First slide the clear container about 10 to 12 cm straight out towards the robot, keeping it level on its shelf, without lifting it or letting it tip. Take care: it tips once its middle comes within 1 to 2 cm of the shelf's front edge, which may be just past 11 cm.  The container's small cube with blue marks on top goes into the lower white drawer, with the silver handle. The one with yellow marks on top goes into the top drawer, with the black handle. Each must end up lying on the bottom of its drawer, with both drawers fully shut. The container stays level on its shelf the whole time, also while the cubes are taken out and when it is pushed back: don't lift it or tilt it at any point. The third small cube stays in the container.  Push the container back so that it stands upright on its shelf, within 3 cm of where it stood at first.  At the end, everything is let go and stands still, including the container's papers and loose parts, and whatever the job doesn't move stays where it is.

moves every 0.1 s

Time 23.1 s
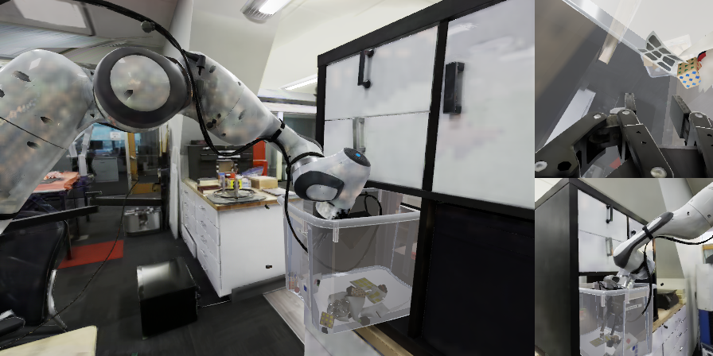C508 R531585437479586546435523428037e447484355

R501517507505492507500
R500515507505493507500
R499515506505494507500
R498514506505494508500
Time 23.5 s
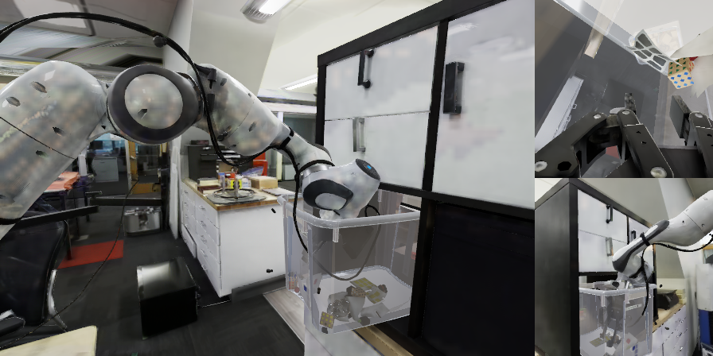C508 R529590436469584545438518424037e451489355

R498514506504495508500
R498515506504496507500
R498516506504497506500
R497516506503497506500
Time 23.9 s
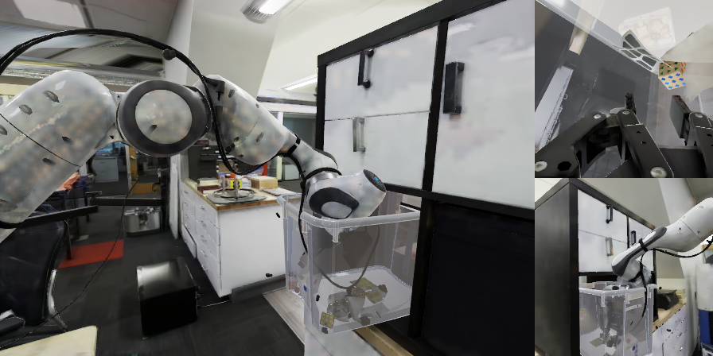C508 R526594436462581544439514422037e454493355

R499516506503498506500
R501516506503498505500
R503516506502499504500
R505514506502499503500
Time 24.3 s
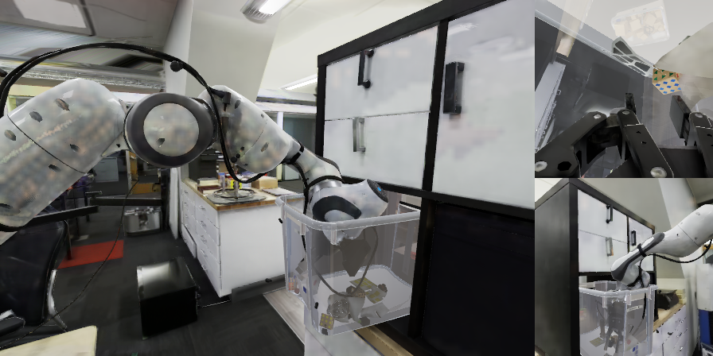C508 R525598435457579543440510421037e456497356

R505513507501499503500
R505509507
R505509506501498502500
R504509505501496502500
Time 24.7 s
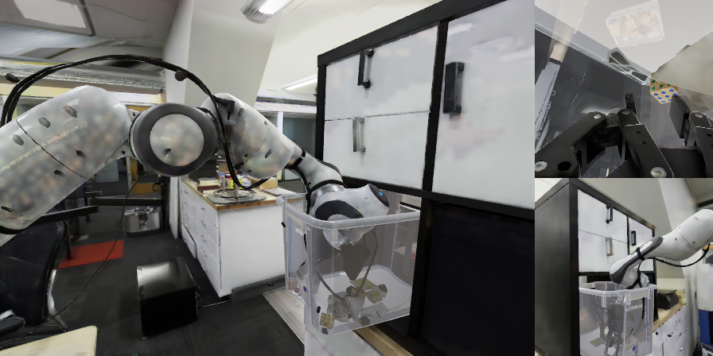C508 R524601435455579541441508420037e457500356

R504510504501495502500
R504508505502496501500
R505506506503498501500
R505504507503499500500
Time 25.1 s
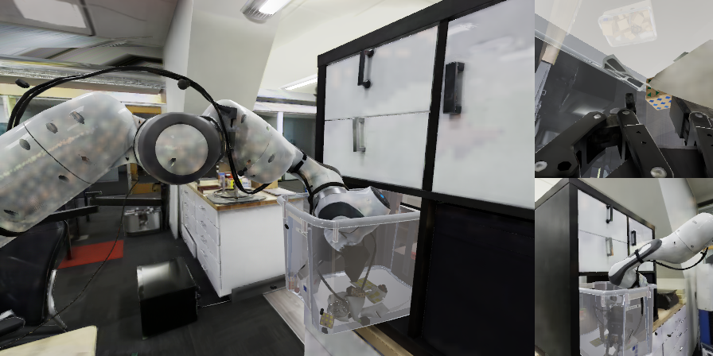C508 R524603434453579538444506418037e458503357

R505502507503499500500
R505501507503499500500
R505501507504500500500
R504502505503500500500
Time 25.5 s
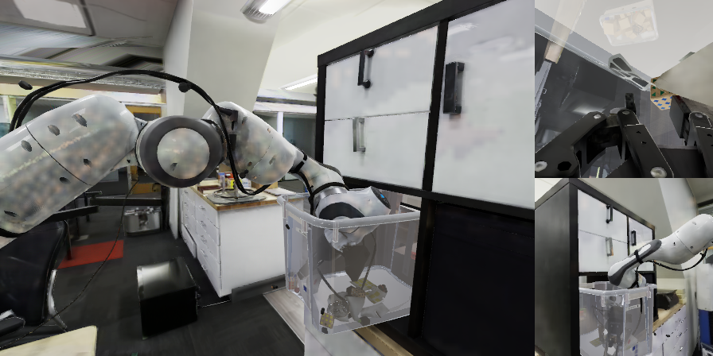C508 R525603436452579539444507417037e459504357

R504502503
R503502501
R501501501
hold
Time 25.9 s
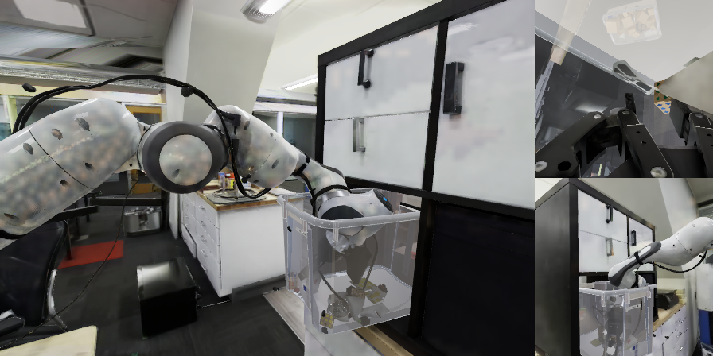C508 R526604436452578540444508418037e460506356

hold
hold
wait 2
R499502498500497501500
R498504497499493501500
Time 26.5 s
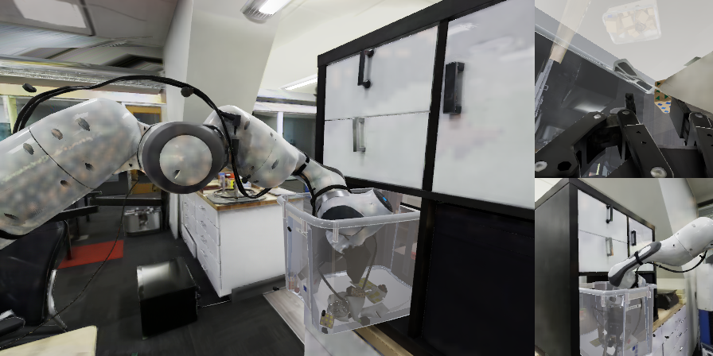C508 R525604436452578540445508417037e460507357

R498506496499490501500
R500507497499489501500
R501508498500489502500
R501508499500489502500
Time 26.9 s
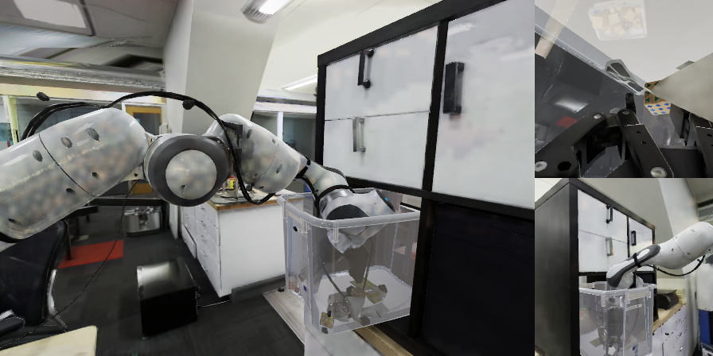C508 R524605434447578533455507411037e462512357

R501508499500489502500
R501507500500490502500
R500507500499491502500
R498507501499492501500
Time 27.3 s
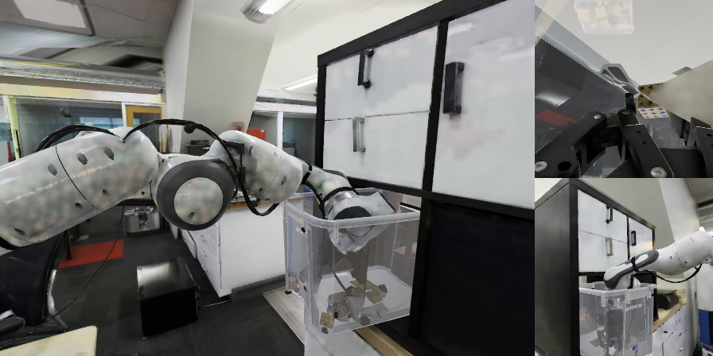C508 R523606433442577527464505407037e463521358

R496507502498493501500
R494506503497495501500e500530506
R495505503497497501500
R494505504496498501500
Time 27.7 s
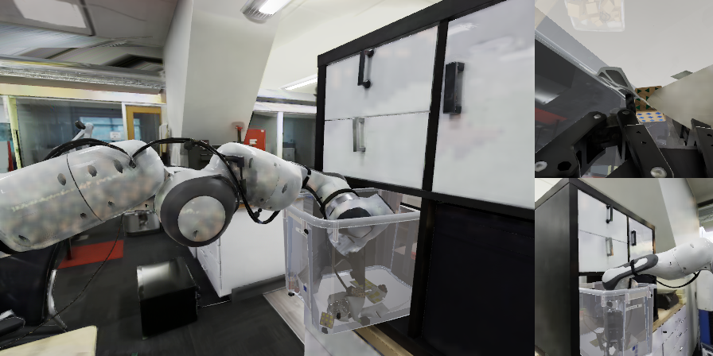C508 R522608433440577523469503405037e464527360

R493505504495500502500
R493504504496501502500
R495503504497501501500
R497502503
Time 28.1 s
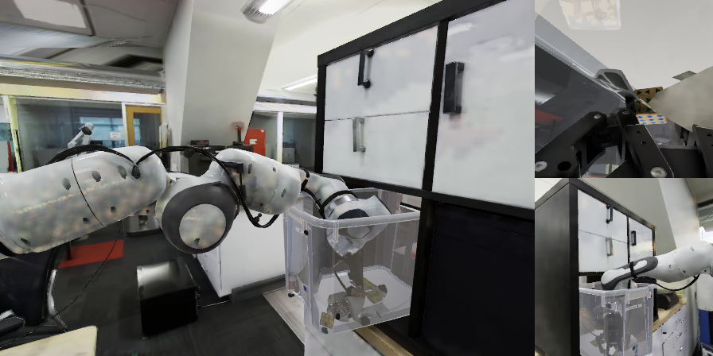C508 R520609433439576521469501405037e464530360

R498500503e499507503
R498500502
R498500502
R498500502e499507502
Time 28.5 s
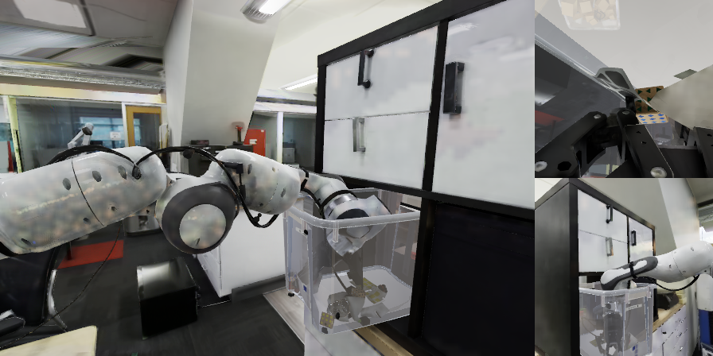C508 R520609434439576520469500405037e463530361

hold
hold
hold
hold
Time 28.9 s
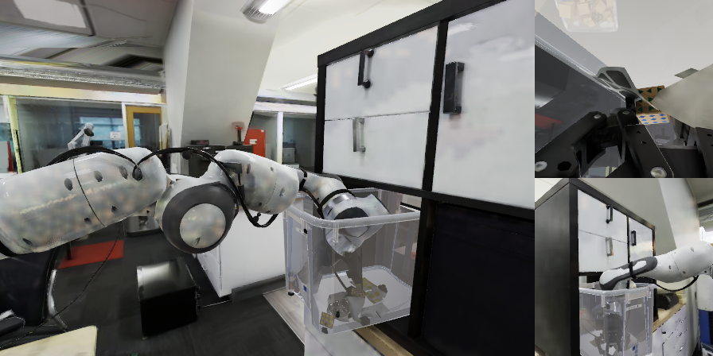C508 R520609434439577519469499405037e463530361

hold
hold
hold
hold
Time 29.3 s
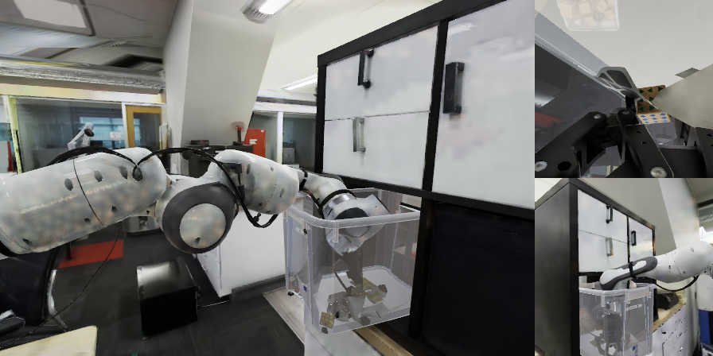C508 R520609434439576520468499405037e463530361

R500500500500500500463
R500500500500500500463
R500500500500500500466
R500500500500500500471
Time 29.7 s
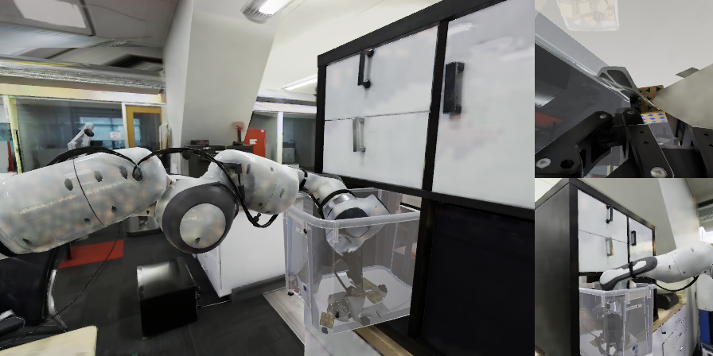C508 R520609434439576520468499405030e463530361

R500500500500500500471
R500500500500500500471
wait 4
R502498500499504501490
R503497501498508501490
R505495501497511502490
R506495500497513502490
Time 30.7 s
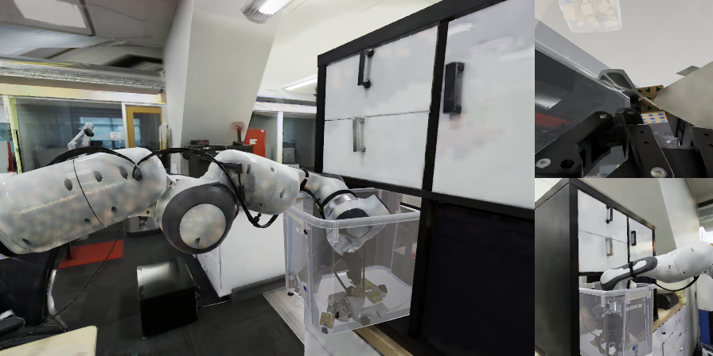C508 R521609435439576522462497407030e463530361

R505494499497515501490e499465495
R504494499496515501490
R501492497495516501490
R500491496495516502490
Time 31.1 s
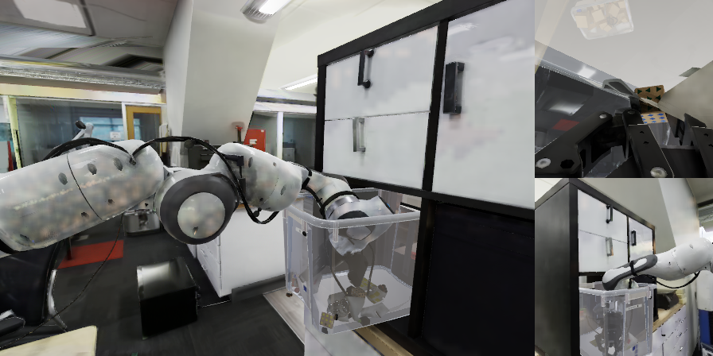C508 R523608436441576528451494413030e464526360

R498491496495516502490
R497491495495516502490
R497492494494517502490
R496492494494517501490
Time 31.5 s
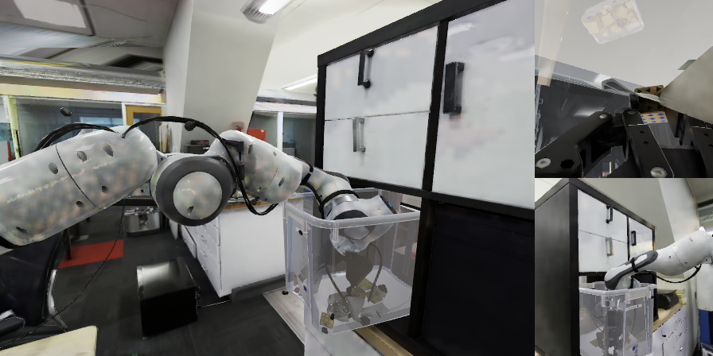C508 R525607436445576534436488424030e463518359

R495491494494517501490
R494491495494517501490
R493491495493517502490
R493492495493516502490
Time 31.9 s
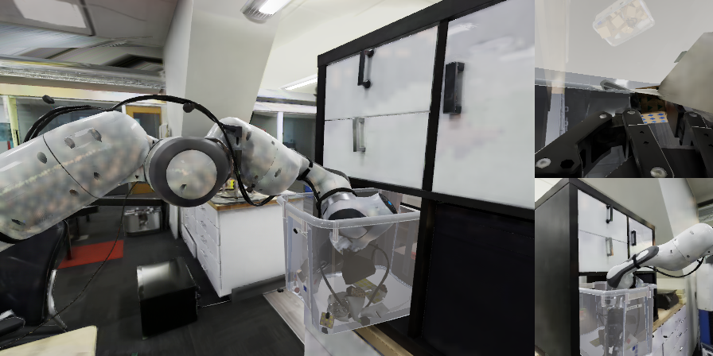C508 R526605436449577539425483436030e461511358

R493492495494515501490
R493493496495514501490
R493492495495513501490
R494491495495513501490
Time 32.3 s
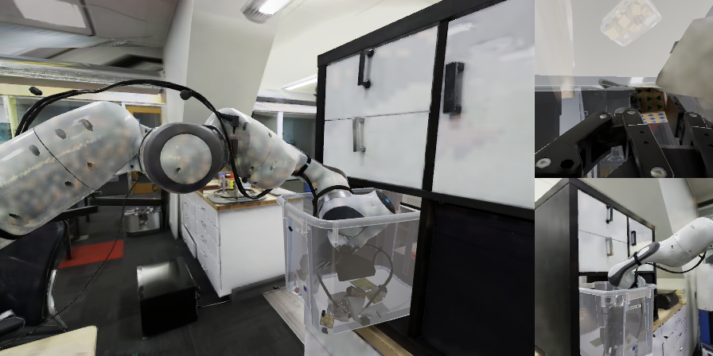C508 R527603437453577542418479447030e459507358

R496489494495513501490
R496488494495512501490
R497488495495511500490
R497488496496509499490
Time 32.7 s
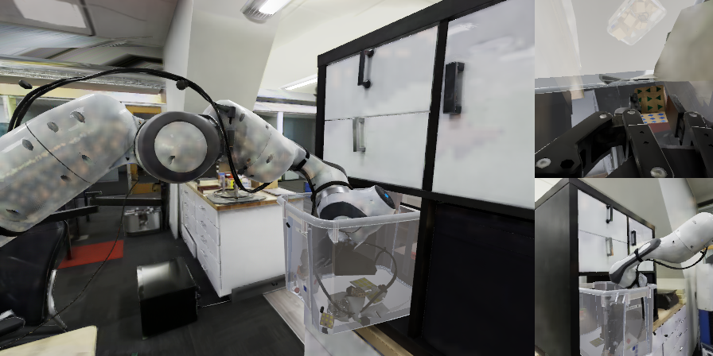C508 R528600437456578544413475457030e458503358

R497489497497507497490
R497489497497506497490
R498489496498505496490
R499488496498505495490
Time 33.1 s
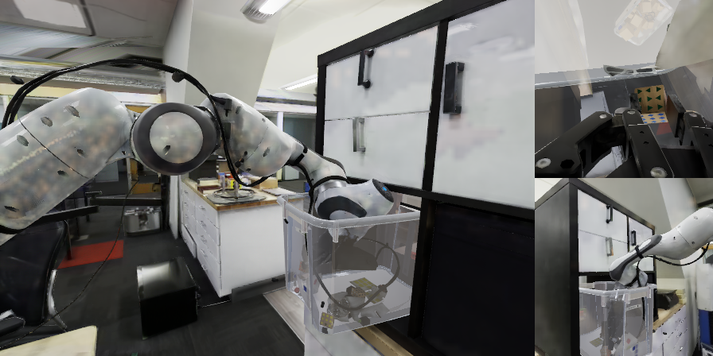C508 R530597437460580545410476462030e457500358

R501486496499504494490
R502485496500504492490
R501485497501503491490
R500485496501502489490
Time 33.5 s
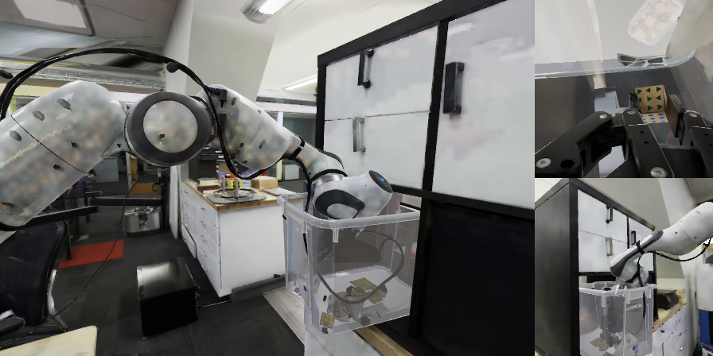C508 R534593438467581548408483466030e455496357

R499485495501500488490
R498485495502499487490
R498484494502499485490
R497484494502499484490
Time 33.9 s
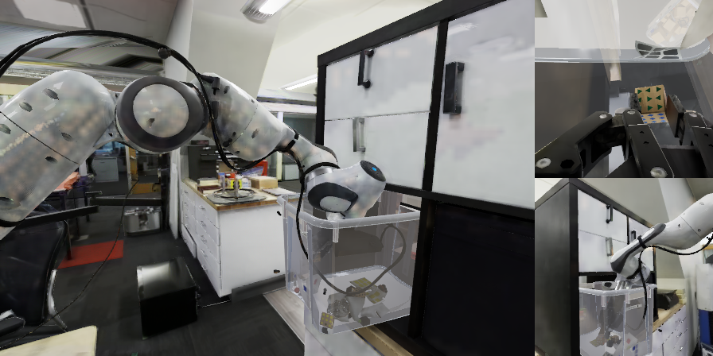C508 R537589439477584550406495466030e451491357

R497483493502498482490
R497481492502498481490
R498479491501498481490
R499478490500499480490
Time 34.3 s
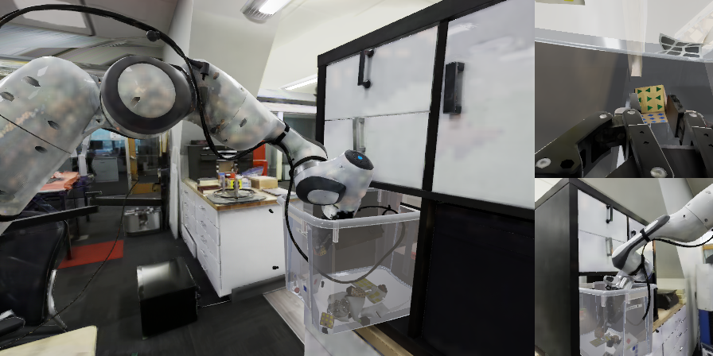C508 R541584440492585552407512466030e447485356

R503474489499500479490
R507472488498502477490
R510468484496504476490
R513463481495507475490
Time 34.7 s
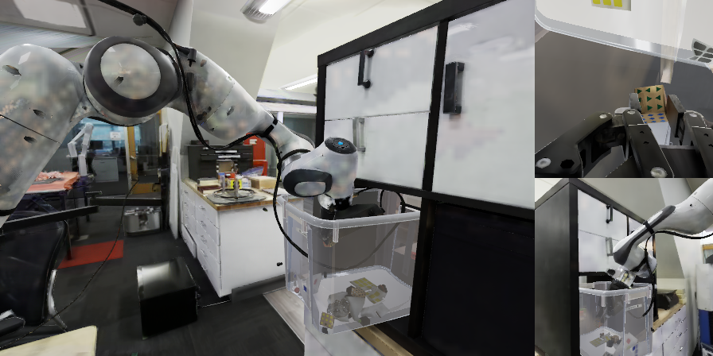C508 R548575439513584552410532471030e441479356

R509463477492506475490
R505465473489504475490
R497477477491502482490
R490488482494500490490
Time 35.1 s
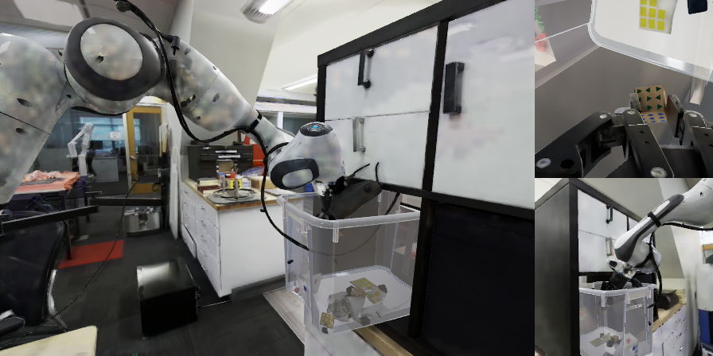C508 R554565435534582546417549473030e435475356

R487497486495499495490
R488500487496499497490
R489500489496499497490
R489499491497499497490
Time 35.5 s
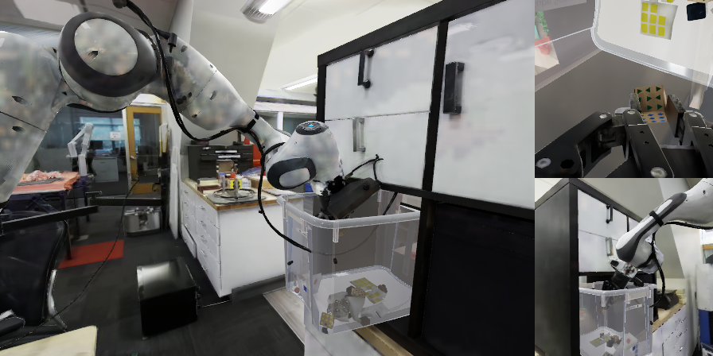C508 R553565433536582544419551472030e434473356

R488500493497499499490
R490502494
R493503495
R497503497
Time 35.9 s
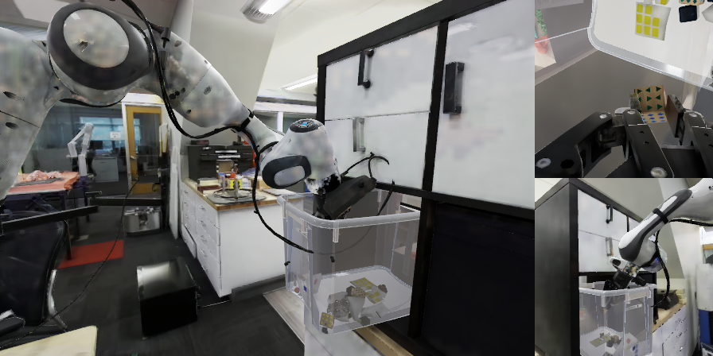C508 R550564432536583543419551470030e432471354

R500503499
R502502501
R503501502
R503500502
R503500502
R503500502
R503500502
R503500502
R503500502
R503500502
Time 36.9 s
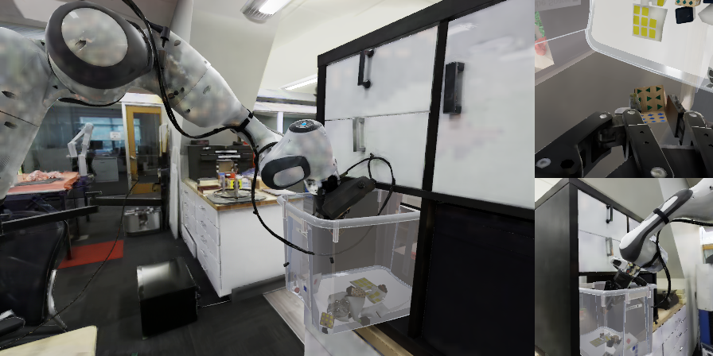C508 R550565431536583543419551470030e431471354

R503501502
R502501502
R502502501
R501502501
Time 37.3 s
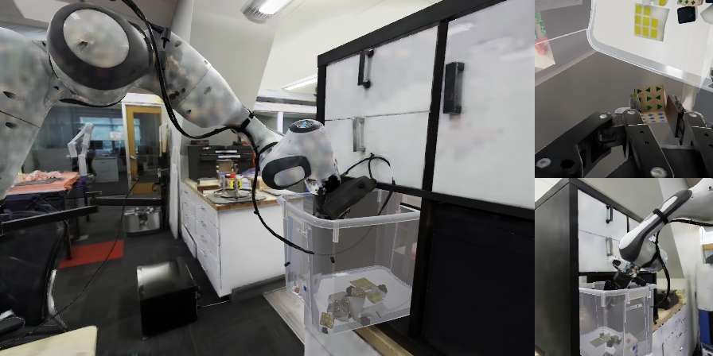C508 R551565432537583543419551470030e432471355

hold
hold
hold
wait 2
R504484488496501494490
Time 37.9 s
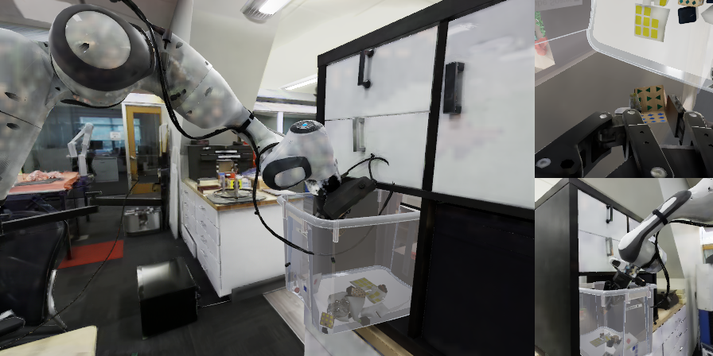C508 R551565432537583542419551470030e431471355

R509468476492501488490
R503454467493504490490
R492447463497505496490
R474445464501507503490
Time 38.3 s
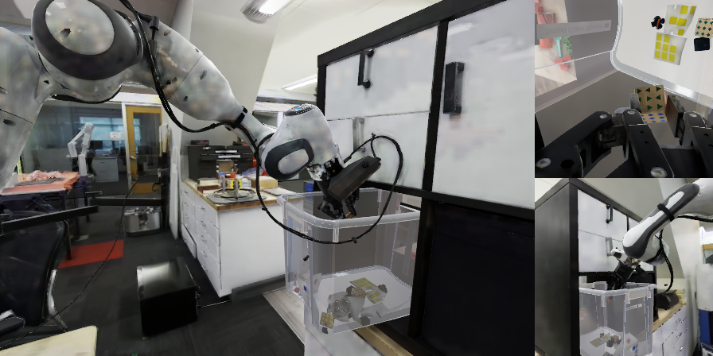C508 R556553425547581535424557470030e427468353

R460447466503507508490
R448450470505507511490
R441453474505507512490
R443450477508510511490
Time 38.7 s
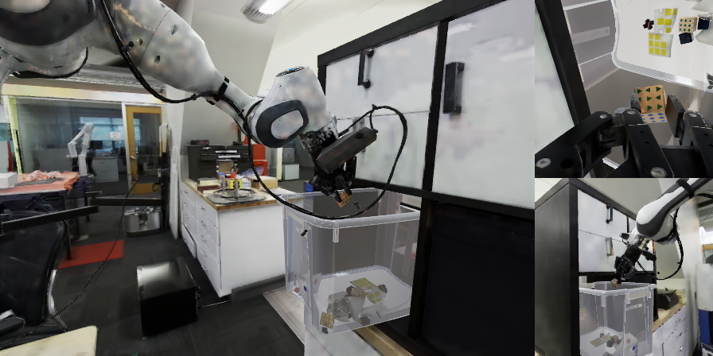C508 R548536418544583534417552480029e418460342

R446447480510512509490
R458444484513515507490
R467444486515518505490
R475444489516519504490
